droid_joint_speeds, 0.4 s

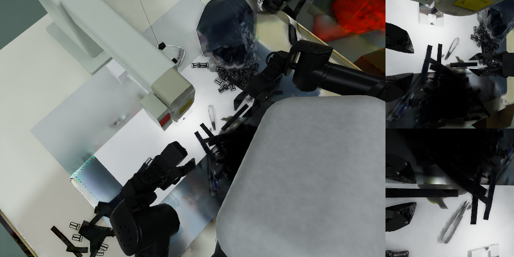R joints 22 -45 2 -103 17 0 68, 245 -281 12, 1 49 -87, 100 -2 0, 33. L joints -1 30 -37 -131 -29 47 -73, 262 -8 129, -4 -64 -77, -100 6 0, 34. Camera 176 59 916, 17 -18 -97, -72 -69 0

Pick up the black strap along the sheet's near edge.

[-0.02, -0.01, -0.01, -0.01, -0.01, 0.00, 0.02, 0.64, 0.00, 0.00, 0.00, 0.00, 0.00, 0.00, 0.00, 0.64]
